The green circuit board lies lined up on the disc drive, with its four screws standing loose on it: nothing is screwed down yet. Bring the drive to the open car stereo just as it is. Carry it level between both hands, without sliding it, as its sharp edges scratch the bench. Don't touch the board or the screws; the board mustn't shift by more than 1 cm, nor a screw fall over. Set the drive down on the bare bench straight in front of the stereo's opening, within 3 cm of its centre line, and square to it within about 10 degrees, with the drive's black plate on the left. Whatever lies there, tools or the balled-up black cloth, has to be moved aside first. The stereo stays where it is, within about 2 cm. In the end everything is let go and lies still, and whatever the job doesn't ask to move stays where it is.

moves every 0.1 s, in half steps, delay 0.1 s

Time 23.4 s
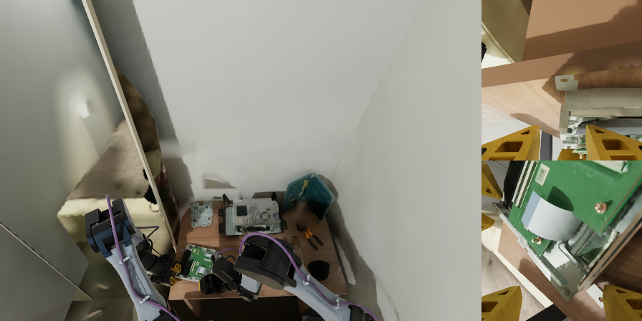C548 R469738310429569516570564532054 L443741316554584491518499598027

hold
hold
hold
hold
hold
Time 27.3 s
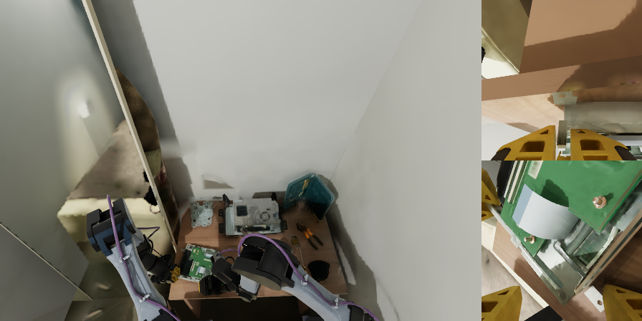C548 R469739310430569515570564532054 L443743316554584490518500598005

R498506500 L504468488475502503496
R500504500 L503468492475500503496
L503466494477500503496
R498504500 L502474498483500504496
R494504497 L500480502487498504496
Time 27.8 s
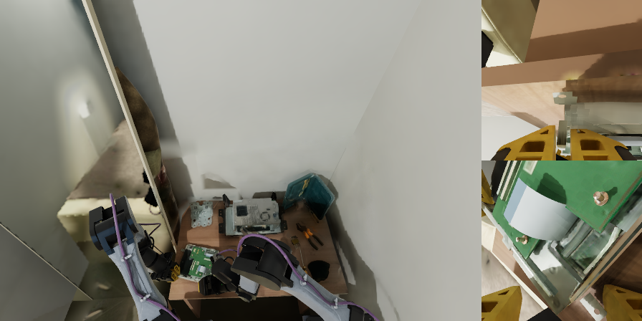C548 R468740310429569515570564532054 L443741316553583484519507598005

R490504497 L499484504492498503496
R491504495 L499488504494498503496
R494504497 L499488504495498503496
R494504497 L497488504495496503496
R494504497 L499488504495496503496
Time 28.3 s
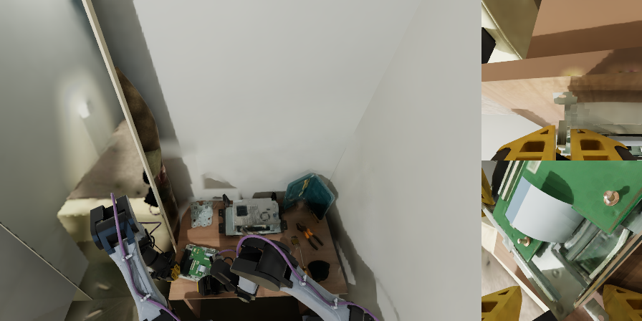C548 R467740310429569516570564533054 L443740316553583483519508598005

R494504497 L499488504495498503496
R494504497 L499488504495498503496
R494504497 L499488504495496503496
R494504497 L497490504
R496504497 L498494502
R499504496
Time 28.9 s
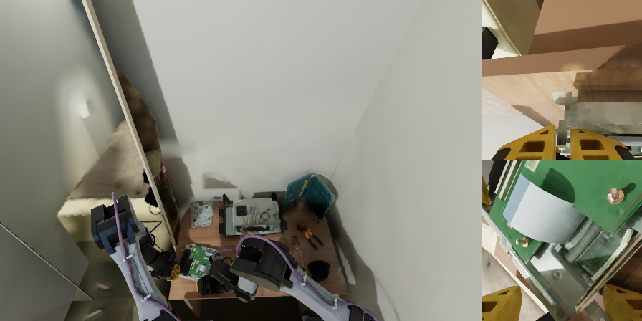C548 R466740310429569516570564532054 L443739317552583482518510598005

R501504496
R501504496
R482480501501498506500 L509492505505502491496
R463456507506498515500 L517484506512502484496
R448438511507498521500 L525478510517504478496
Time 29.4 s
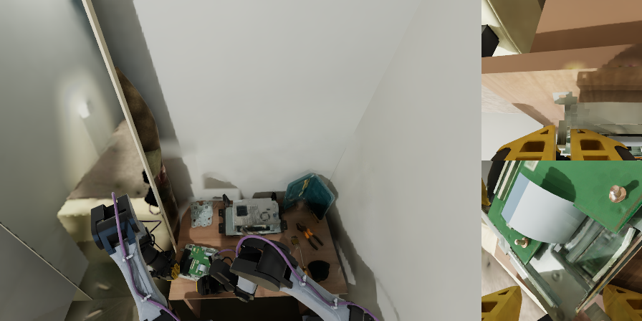C548 R466740310429569516570564532054 L443739316552583481517511598005

R450422509509496523500 L529468510530504474496
R454408508509494525500 L533458513542504472496
R470394512512492530500 L552454515542502472496
R485384520514488532500 L572454522540498471496
R508390517516482532500 L595464527532496472496
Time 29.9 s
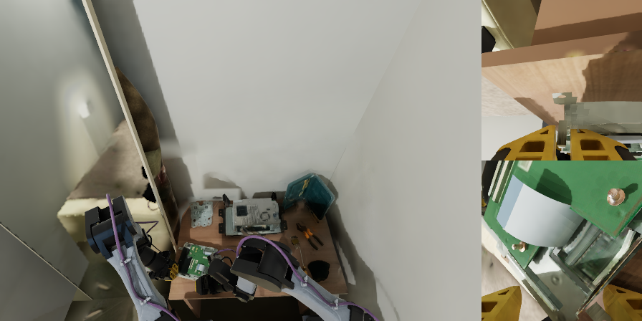C548 R467737309429568516569564532054 L443735315552584488517504598005

R518398517519476537500 L610472533528492472496
R528406520521474537500 L618476539524488471496
R528408520521474537500 L618476537524486471496
R529410520521472535500 L618476539524484469496
R531412522524472534500 L618474541526484469496
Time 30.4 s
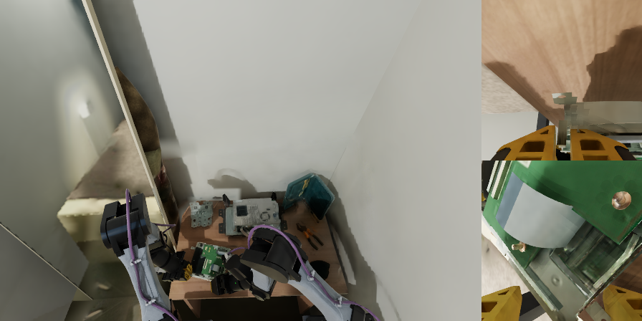C548 R483736309428569511567565536054 L459734315552585489515503599005

R533416523524472534500 L619472545527484467496
R535420523524470534500 L621470547529486468496
R507420521524474534500 L594472549529490468496
R509422519524472532500 L594470551529490466496
R519426523526472532500 L601468546529492466496
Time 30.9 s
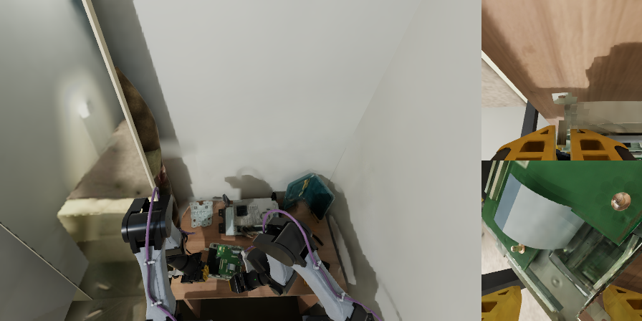C548 R498736310428569506565565540054 L474734314553585492506505600005

R510426517524474532500 L590468547531496466496
R516432516520474529500 L596464554533500466496
R524438515520474527500 L600464554533500466496
R519440509517476527500 L594464553533502466496
R530444502513474524500 L603464555535504468496
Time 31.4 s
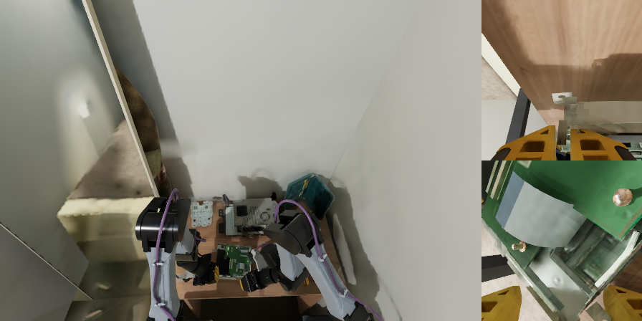C548 R508736311427569503563565543054 L484734314553585494501506600005

R538448501513476522500 L607464555535504468496
R527448498511476522500 L594464553534506470496
R528450500513478524500 L597468558536510473496
R534454505513480524500 L599474558536510475496
R534464503511484526500 L598482548528514476496
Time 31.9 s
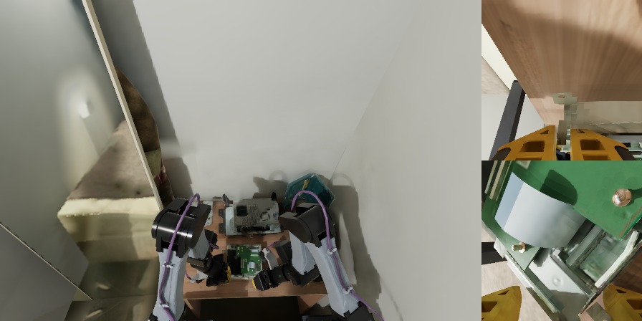C548 R519736312428569500562565544054 L495734314553585495498507600005

R525472506511486526500 L591490541518516474496
R505480511515486524500 L569496540508516473496
R493488509513486522500 L552502531498516469496
R496498497504490513500 L534510529503510476496
R509504491497496504500 L524514528513506482496
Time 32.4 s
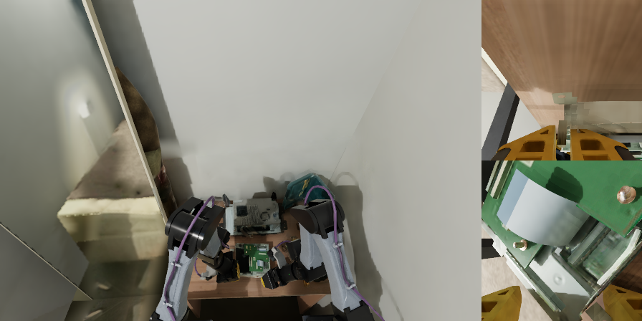C548 R527739314427569501562564545054 L503736316552585490498512599005

R520504487494500499500 L516520518520504489496
R531508482491502495500 L505530507521502497496
R533504482491502495500 L501534504524502499496
R532504484493502495500 L497536506528504502496
R529502484493502495500 L494536501524504503496
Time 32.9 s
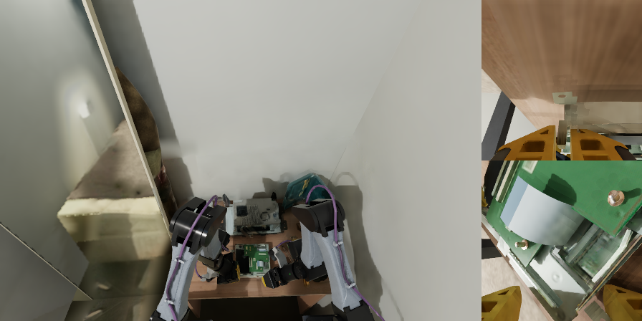C548 R528740315427568502562564545054 L503739316553585494497508600005

R527502483493500495500 L491536495518504504496
R525498477491500495500 L495524495514504502514
R526494473489500494500 L497516495510504501507
R526482471489502494500 L502500500512504498506
R526472471489502494500 L509486509517508492500
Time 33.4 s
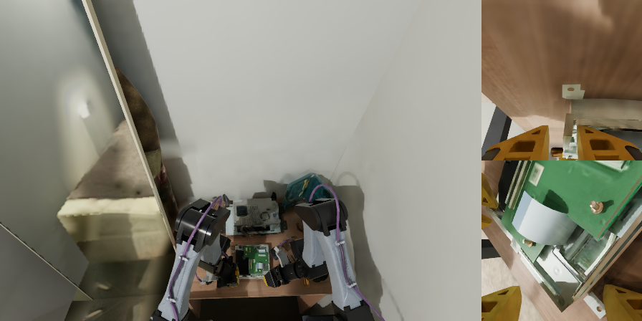C548 R529740316427568503562564546054 L502742315550586498496505600013

R521444477490500497500 L508458513524506487510
R519420476492500497500 L506432517530506484510
R517394476492500499500 L502402527539502479528
R518384472492500499500 L501388538548498476523
R519422462486500498500 L503418539541500479512
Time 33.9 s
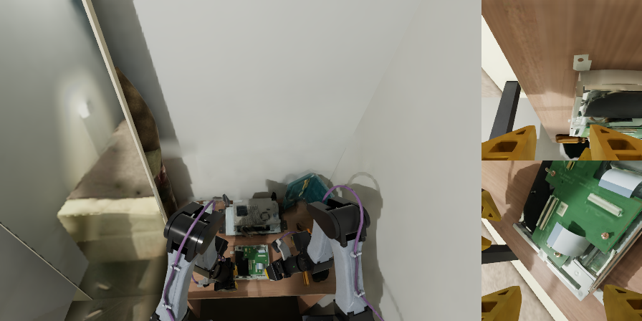C548 R529726320427568507562562549054 L500733312552585503495500600039

R521468448480500495500 L509452538532504484500
R525506437475500494500 L512480532522508489500
R524510441477500495500 L513486526520508489500
R521506452482500498500 L512486528522508489500
R518504456484500498500 L514486528522508489500
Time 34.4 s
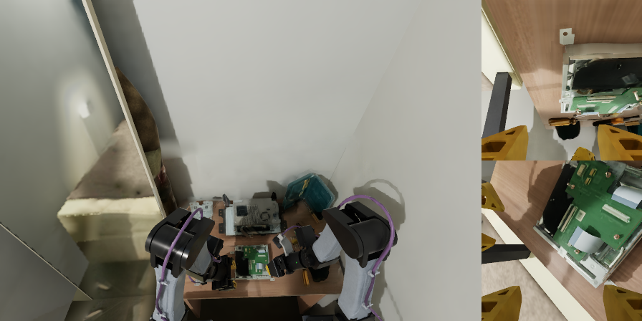C548 R530719319427568506562562547054 L499726313554583510492493599045

R515500466488498498500 L513486526519508491500
R507496479494498501500 L513488524519508493500
R501492492 L509490521517506494500
R496492499 L508494517513504496500
R496494501 L506496513508502497500
